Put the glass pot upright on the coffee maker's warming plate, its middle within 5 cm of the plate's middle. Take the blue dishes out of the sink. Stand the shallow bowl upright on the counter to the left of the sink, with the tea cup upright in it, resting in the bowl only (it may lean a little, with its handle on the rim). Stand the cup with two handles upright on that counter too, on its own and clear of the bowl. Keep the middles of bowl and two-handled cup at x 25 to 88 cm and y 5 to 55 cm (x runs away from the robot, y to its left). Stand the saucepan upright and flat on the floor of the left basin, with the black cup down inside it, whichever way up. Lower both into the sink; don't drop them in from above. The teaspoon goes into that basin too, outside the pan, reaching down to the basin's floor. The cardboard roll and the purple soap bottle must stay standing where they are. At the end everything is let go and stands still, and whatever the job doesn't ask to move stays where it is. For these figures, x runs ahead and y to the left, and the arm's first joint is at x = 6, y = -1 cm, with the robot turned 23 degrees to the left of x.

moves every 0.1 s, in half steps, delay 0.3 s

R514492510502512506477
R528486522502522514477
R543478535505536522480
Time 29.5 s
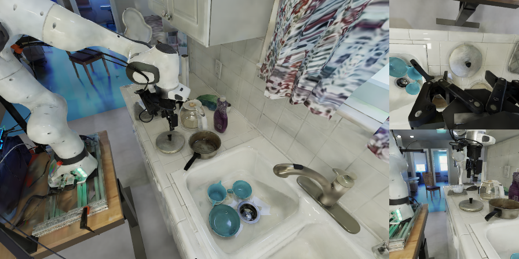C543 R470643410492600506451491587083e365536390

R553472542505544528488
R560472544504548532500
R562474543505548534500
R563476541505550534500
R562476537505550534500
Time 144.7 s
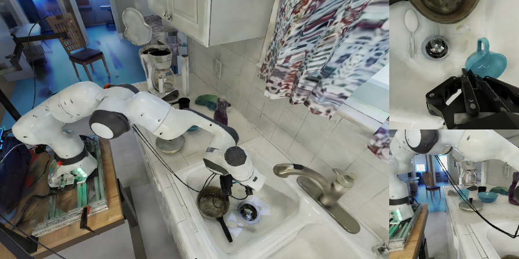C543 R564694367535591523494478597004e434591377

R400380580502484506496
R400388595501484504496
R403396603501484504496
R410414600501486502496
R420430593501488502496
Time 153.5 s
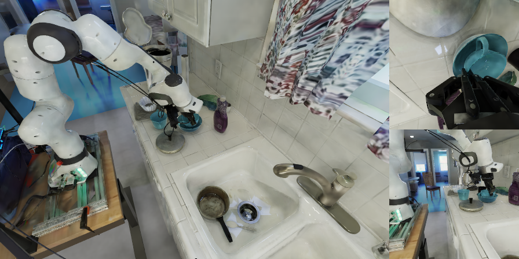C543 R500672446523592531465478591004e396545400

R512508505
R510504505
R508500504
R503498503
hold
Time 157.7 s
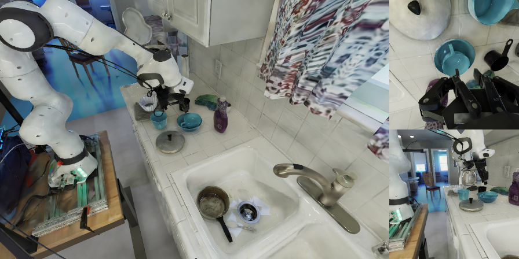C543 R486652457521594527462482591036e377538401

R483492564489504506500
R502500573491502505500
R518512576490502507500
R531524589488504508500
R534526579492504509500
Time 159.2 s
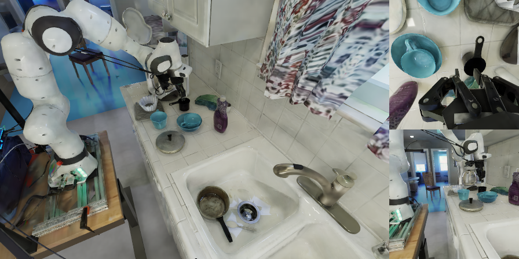C543 R483656487514598515461491592036e390543409

R523528514496504501500
R523526512496504501500
R522522510496504501500
R523516507496504499500
R521514506496504499500
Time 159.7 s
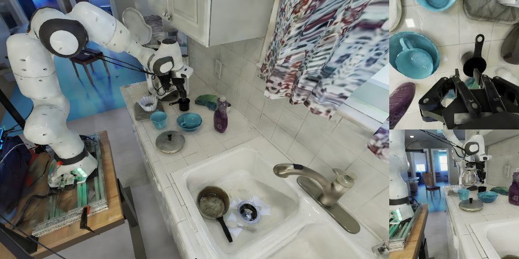C543 R483659488513598515462491592036e393545410

R521512506496506499500
R520512504496506499500
R520512504496506499500
R516510505
R510508505
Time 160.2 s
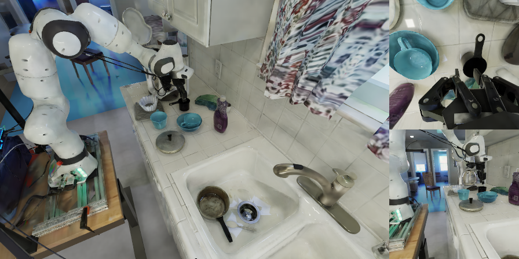C543 R484660489514598514462492592036e394546410

R505504503
hold
hold
R497496497
R497498497
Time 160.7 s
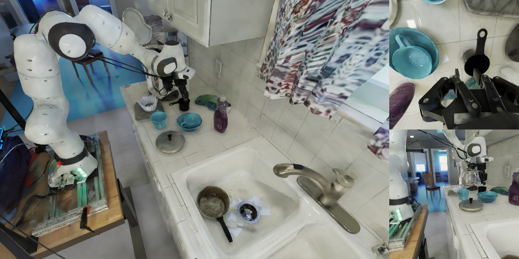C543 R486662490514598512464493593036e396547411

R497498497
R497498497
R497498497
R497498497
R497498497
R497498497
R497498497
R497498497
R497498497
R497498497
R497498497
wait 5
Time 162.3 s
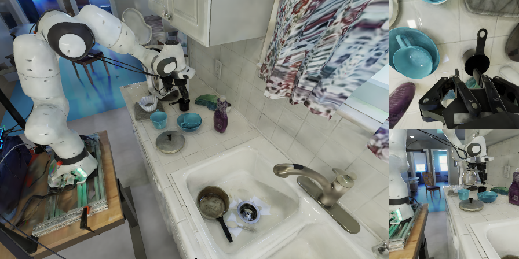C543 R486661489514598512464494593036e396547411

hold
R502522508
R504540513
R507548517
R511552522
R516552524
R518546524
R520540523505500496500
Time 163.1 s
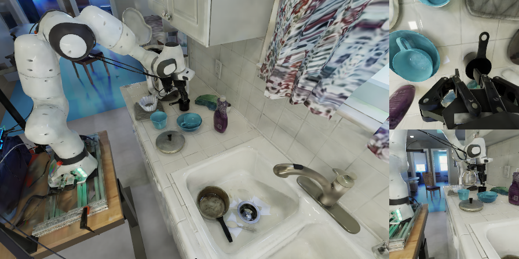C543 R485665489513599511463495593036e397548412

R521534525505500496500
R521532525505502496500
R518530524
R520530523
R520526523
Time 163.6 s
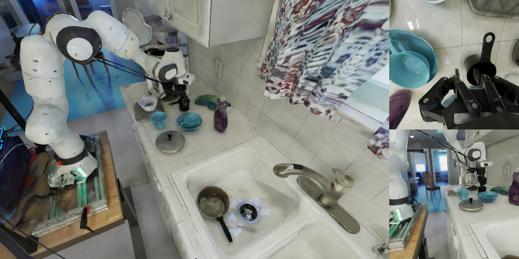C543 R485671489512599511463495593036e400550413

R520522523
R520516523
R518514524505502496464
R517512522505502496464
R517512522503500497467
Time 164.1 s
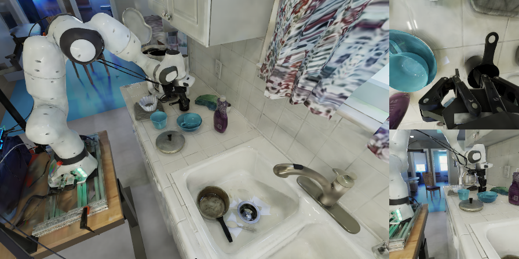C543 R485674490512599511463495593036e401551414

R516512518504500499475
R512508513502500499484
R508504506502500499493
R503504501
R497504499
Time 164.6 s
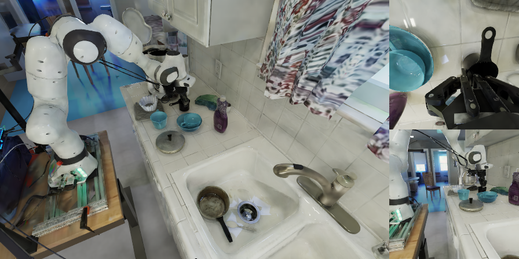C543 R487674492514598513463493593005e403552415

R497504499
R497504499
R497504499
R497504499
R497504499
R497504499
R497504499
R497504499
R497504499
R497504499
R497504499
R497504499
R497504499
R496480493
R496454487
R490424455500496500496
R483394421500492500496
R477390396499488503496
R469398384497484503496
R463414386497482503496
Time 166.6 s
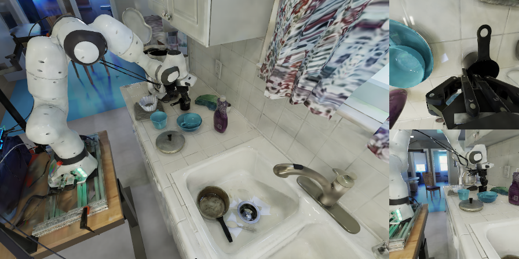C543 R490670490515598514463493593004e401551413

R459438419497486505496
R466450421497484505496
R472458419499484504496
R481458407499482504496
R482462424499486504496
